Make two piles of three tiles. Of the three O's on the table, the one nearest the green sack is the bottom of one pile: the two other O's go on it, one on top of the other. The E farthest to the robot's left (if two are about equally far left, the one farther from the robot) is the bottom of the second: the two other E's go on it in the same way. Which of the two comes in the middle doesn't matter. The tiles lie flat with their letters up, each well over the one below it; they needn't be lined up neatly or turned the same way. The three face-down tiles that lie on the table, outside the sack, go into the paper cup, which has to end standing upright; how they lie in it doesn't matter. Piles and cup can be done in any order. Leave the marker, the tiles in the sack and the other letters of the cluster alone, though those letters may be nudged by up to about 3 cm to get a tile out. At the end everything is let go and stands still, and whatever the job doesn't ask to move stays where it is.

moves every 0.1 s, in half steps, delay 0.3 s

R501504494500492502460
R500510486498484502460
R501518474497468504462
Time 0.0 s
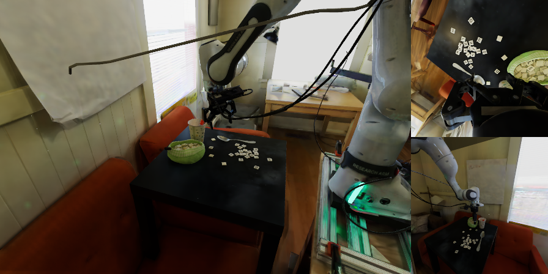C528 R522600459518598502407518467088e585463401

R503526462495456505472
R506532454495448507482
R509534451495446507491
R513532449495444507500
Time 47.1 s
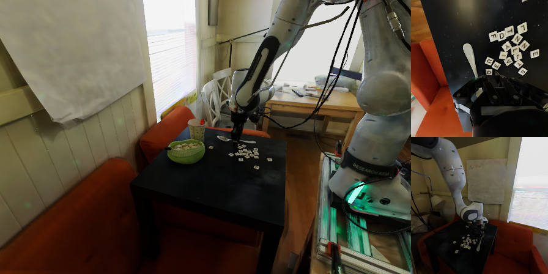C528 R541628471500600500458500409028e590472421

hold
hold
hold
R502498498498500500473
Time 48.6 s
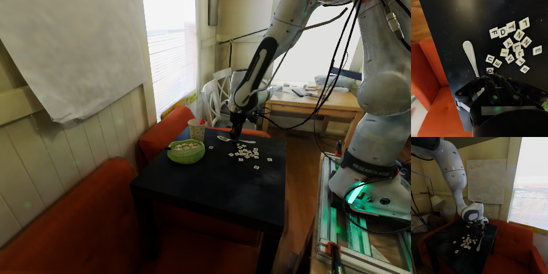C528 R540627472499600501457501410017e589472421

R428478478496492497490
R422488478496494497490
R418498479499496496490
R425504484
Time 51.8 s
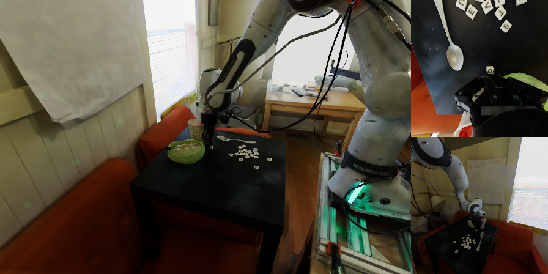C528 R507627465500600500467500406017e577480420

R500498500500498500510
R500484500
R500470500
R514462500500506500500
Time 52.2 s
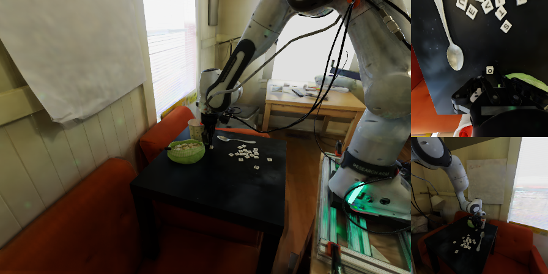C528 R507627465500600500467500405035e577479420

R528454500500512500500
R557460499500526500500
R581470499500538502500
R600480495498546502500
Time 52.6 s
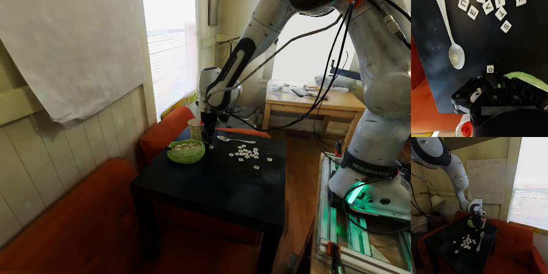C528 R508625466501600500466501406035e578478419

R605486496499548504500
R603488496501550504500
R601488495501550506500
R594488494503550506500
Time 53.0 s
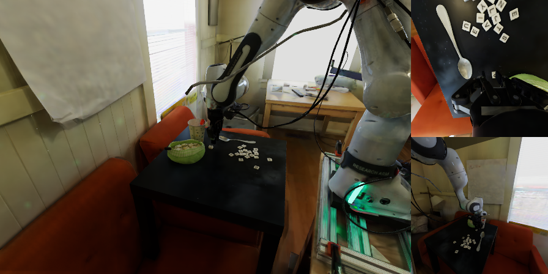C528 R519623468503600499450501414035e582474418

R583488495503546506500
R565488495503538506500
R549496492503532506500
R535502495503526506500
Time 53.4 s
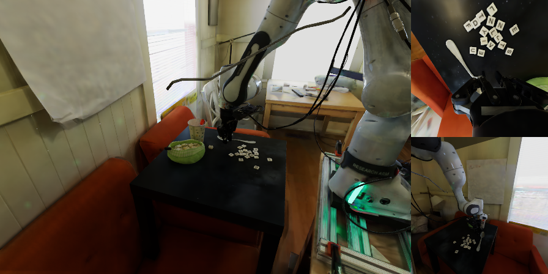C528 R533623469503600499431501427035e586471417

R529506494503522506500
R519502496503516506500
R510506497503512506500
R504508499503508506500
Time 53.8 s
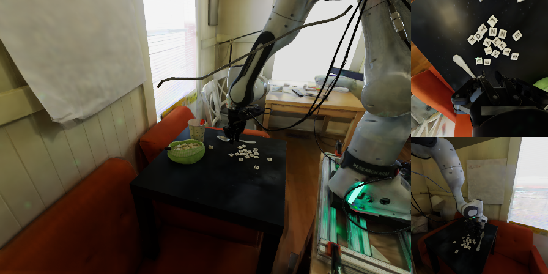C528 R540625469503600498423501436035e588470417

R502512498503506506500
R502516498503506506500
R500520500503506506500
R500518500503506506500
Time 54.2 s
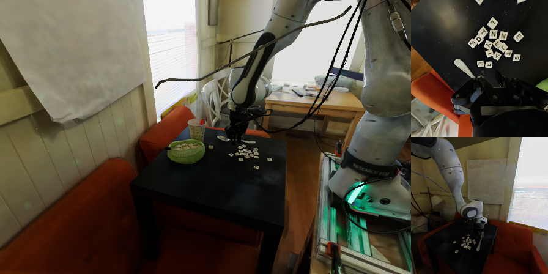C528 R541625468503600498421501438035e588470417

R500516502503506506500
R500510502503506506500
R499506504503506506500
R499502504503506504500
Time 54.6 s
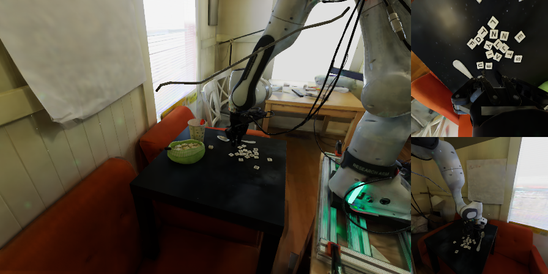C528 R541628468503600498421501438035e587471418

R499502504503506504500
R499502504503506504500
R500502502503504504500
hold
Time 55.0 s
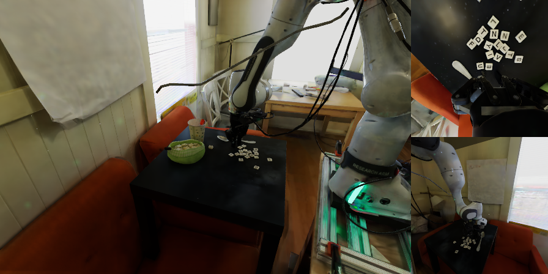C528 R541628468502600499421501439035e587471418

R501500496
hold
hold
hold
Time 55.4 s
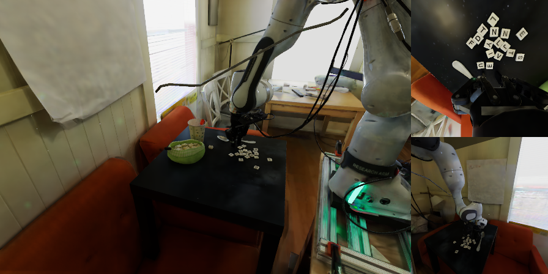C528 R541629469500600500419500441035e586471418

hold
hold
hold
R505498495
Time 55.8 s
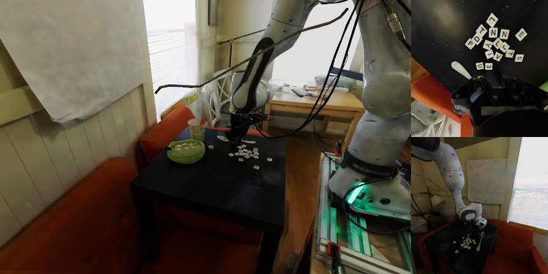C528 R541629468500600500419500441035e586471418

R510498489
R512496485
R515496482
R517496480
R517496478
R515496482
R512496485
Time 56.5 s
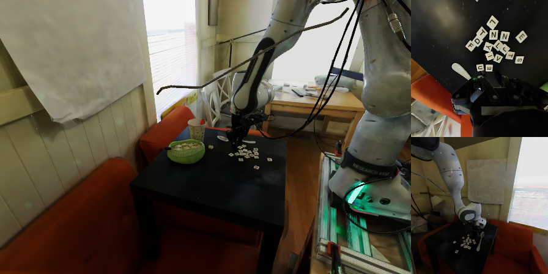C528 R542629467500600500419500441035e586471418

R508496489
R505496493
R505496495
R503496494
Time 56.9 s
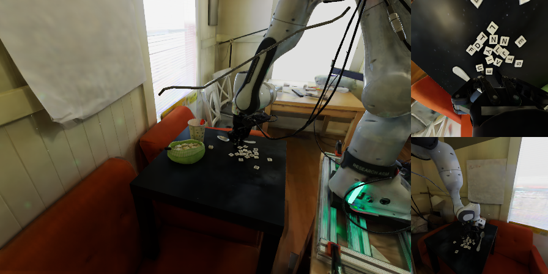C528 R543629465500600500419500441035e587470417

R503496494
R503496496
R500496500
R500496502
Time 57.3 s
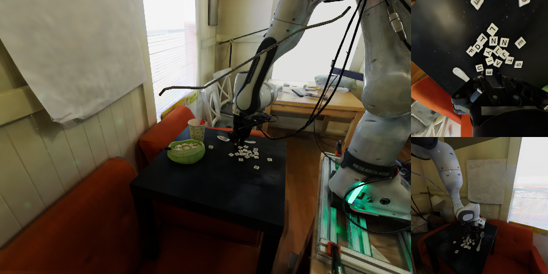C528 R544629465500600500420500441035e587470417

hold
hold
hold
hold
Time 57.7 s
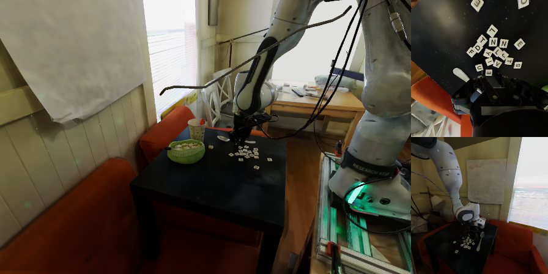C528 R544628465500600500420500440035e587470416

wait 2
R500504500
R500504500500500500465
R500504500500500500465
R500504500500500500469
R500504500500500500479
R500502500500500500483
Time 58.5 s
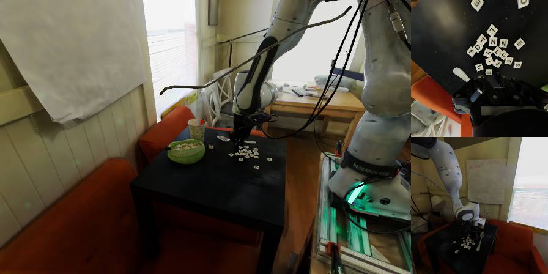C528 R544628465500600500420500440021e587470416

R500502500500500500483
R500490500500500500483
R500476500
R499464490500506500490
R499452478498514500490
R499458445498526500490
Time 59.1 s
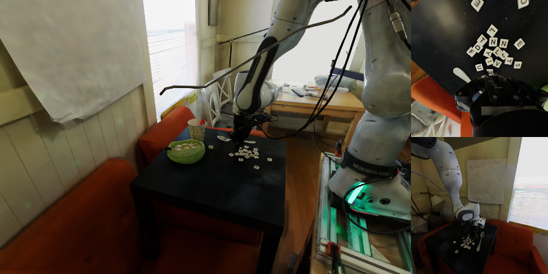C528 R544628465500600500420500440017e588469416

R497464419498536498490
R495476399498544498490
R496484397498544498490
R498488423500536500490
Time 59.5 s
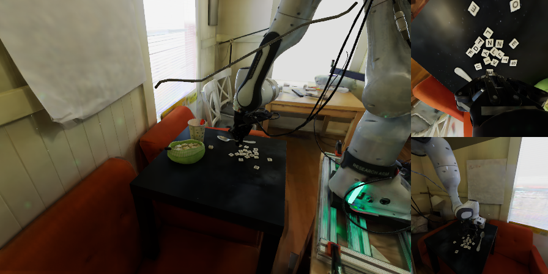C528 R543624461499600501415500447017e589466412

R498492439502534500490
R500494454502532502490
R499496460502532502490
R496496467502526502490
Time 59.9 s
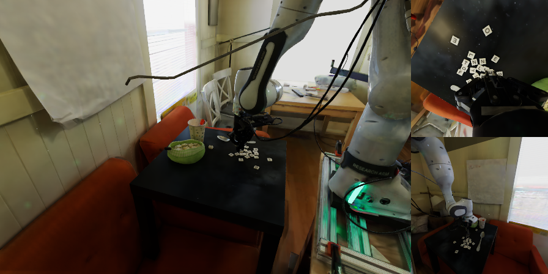C528 R542623447501600499408501462017e588463405

R495502475502522502490
R494506483502520502490
R496508487502518502490
R495512489502518502490
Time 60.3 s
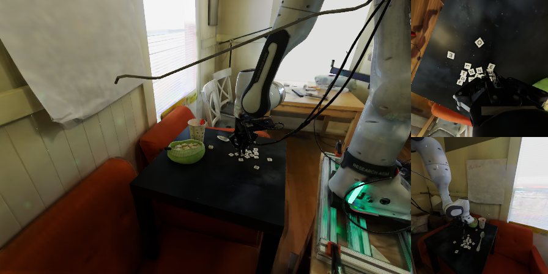C528 R543623441501600499404501472017e588462403

R495510493502514500490
R492516497502510500490
R492520499502508500490
R492522501502508500490
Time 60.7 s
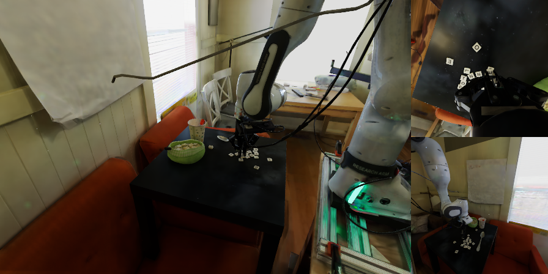C528 R543624439501600499402500478017e587462402

R492518503502506500490
R492514503502506502490
R489510505502506502490
R489508505502506502490
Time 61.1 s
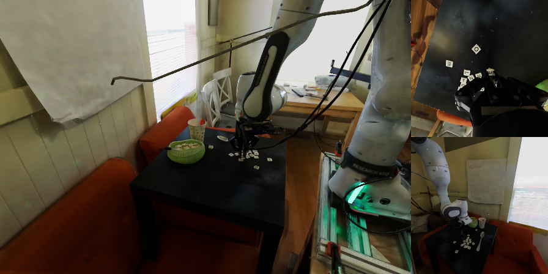C528 R543626439501600499402501479017e586463402

R490508503502506502490
R492508503
R492506501
R492504501
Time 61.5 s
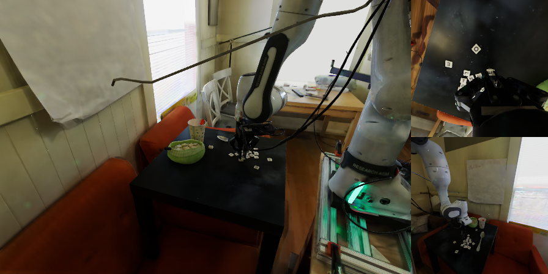C528 R543626439500600500402500480017e585464403

R492502501
R494500499
hold
hold
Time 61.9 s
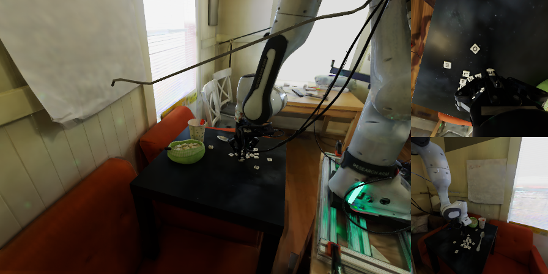C528 R543627439500600500402500482017e584464403

hold
hold
R500500500500500500515
R500500500500500500515
R500500500500500500515
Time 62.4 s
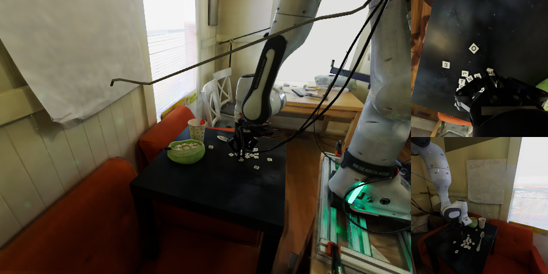C528 R542627439500600500402500482017e584464403

R500498500500500500507
R500486500
R500472500
R524460499500504498500
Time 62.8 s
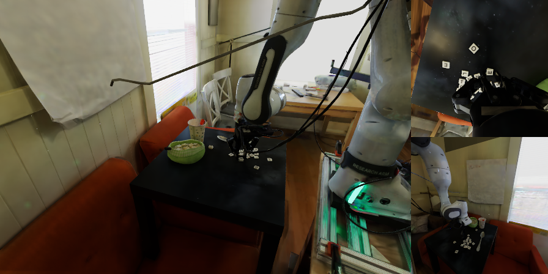C528 R542627439500600500402500482032e584464403

R549452496498508498500
R584458493498514498500
R608466490498518498500
R618474489498518498500
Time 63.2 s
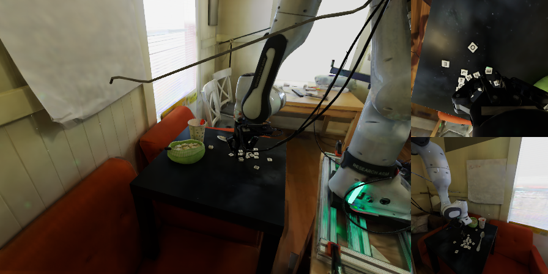C528 R542625440499600501401499483032e586463402

R618480489498520500500
R612482493500518500500
R602484493502516502500
R573484494502508502500
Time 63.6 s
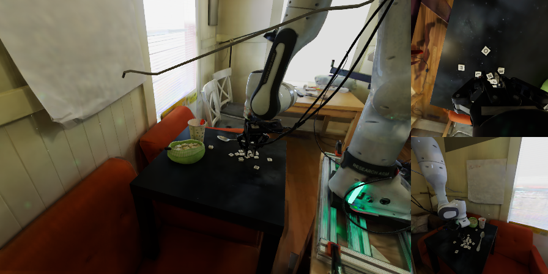C528 R556623440501600499400501494032e592460401

R561492494502506502500
R549498494
R543502494502502502500
R539504495
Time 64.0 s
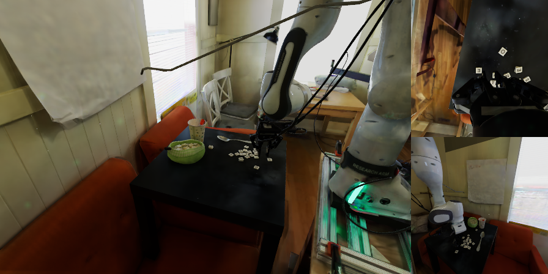C528 R568623439501600499400501503032e596458401

R531504496
R521508497
R514512498
R510516497
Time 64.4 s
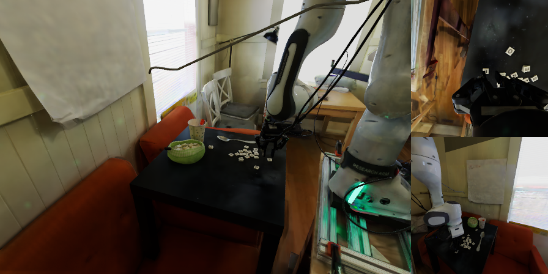C528 R572624439500600500400500506032e597458403

R510520497
R508520499
R508516501
R506512503
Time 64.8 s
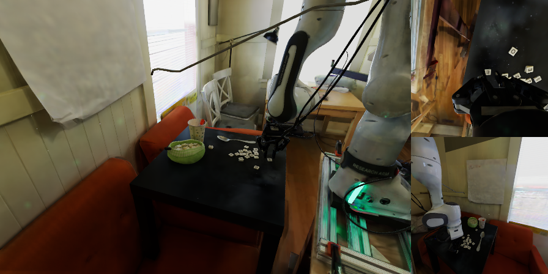C528 R573626439500600500400500507032e597459404

R505508505
R503504506
R503502506
R503502506
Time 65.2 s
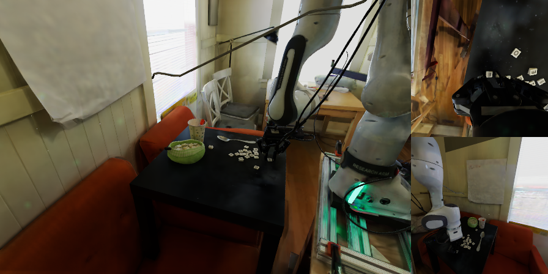C528 R573628438500600500400500507032e595461407

R503500504
R503500504
hold
hold
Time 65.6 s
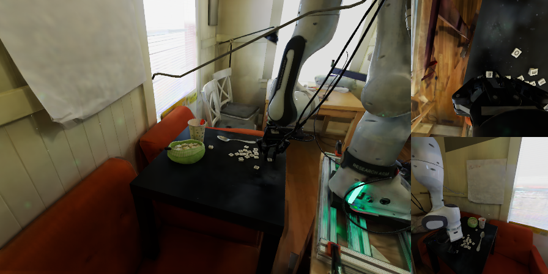C528 R574628438500600500400500505032e595461407

hold
hold
hold
R500502500
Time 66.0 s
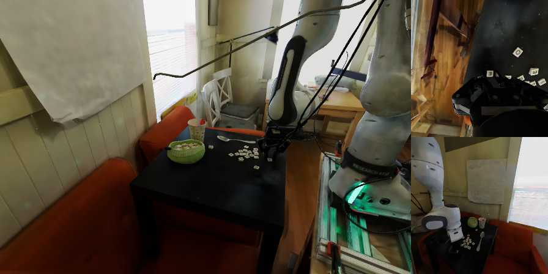C528 R574628439500600500400500504032e595461408

R500504500
R500504500500502500468
R500504500500502500468
R500502500500502500472
R500500500500502500482
R500500500500502500483
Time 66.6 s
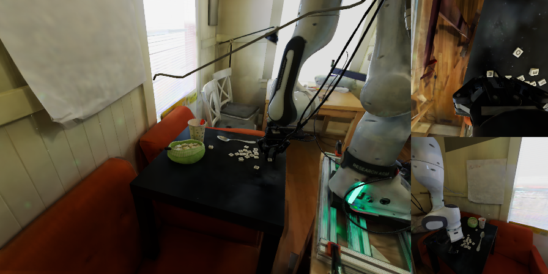C528 R574629439500600500400500504018e595461408

R500500500500502500483
R500486498500502500483
R500474498
R476458499500504500490
R454442498500506500490
R428446493498510500490
R409454488498514500490
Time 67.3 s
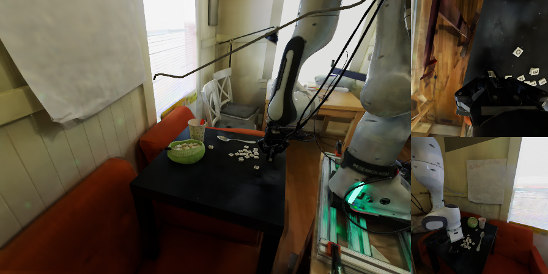C528 R574628439500600501400500505017e595461406

R403468485496516499490
R431480487496512497490
R437488492497512496490
R442492496497514496490
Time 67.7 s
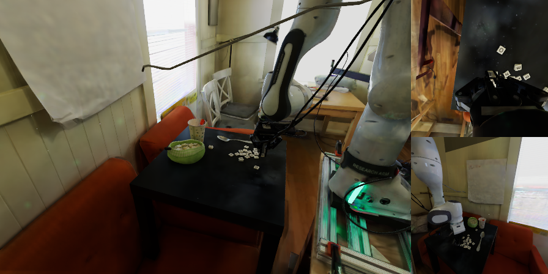C528 R561622439498600502400498509017e594459400

R442496496497514496490
R446500497497512496490
R468502498497508494490
R478510499497506494490
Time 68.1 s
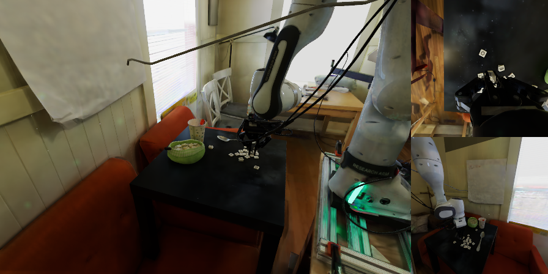C528 R551621439498600502401497515017e591459398

R486514498497506494490
R486516498497506494490
R486514496497506494490
R484514496497506496490
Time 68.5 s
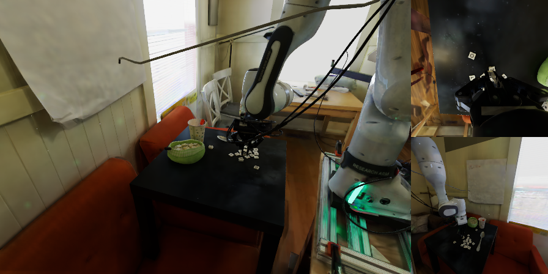C528 R545621439498600502402497518017e588460398

R487510494497504496490
R493512495497504496490
R495514493497504496490
R497514492497504496490
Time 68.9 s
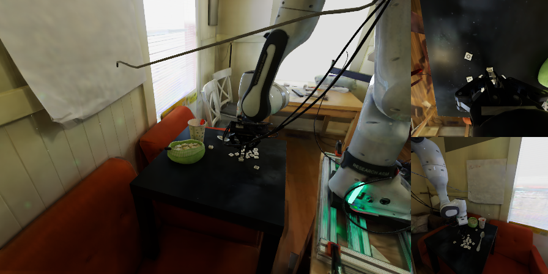C528 R543624439498600501402498519017e585462399

R499510492
R499504492
R499500494
R497498494
